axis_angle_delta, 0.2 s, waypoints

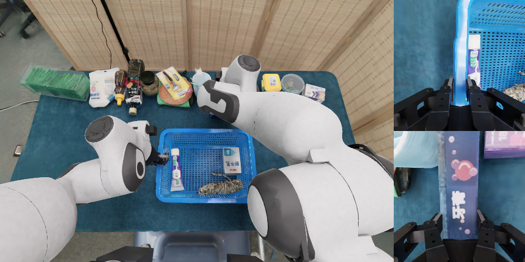R 662 -80 44, 6 19 -98, 9 -98 -18, 44. L 396 127 108, 2 -24 -97, 7 -97 24, 17. Camera 226 -19 850, 38 2 -93, 6 -100 0

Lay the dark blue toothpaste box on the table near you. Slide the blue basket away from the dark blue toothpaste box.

right position: -3.2 -0.5 1.7; rotation: 0.83 0.23 0.51 0.6; gripper: 3.6
left position: -0.5 4.4 0.1; rotation: -0.80 -0.42 0.43 0.5; gripper: 0.0
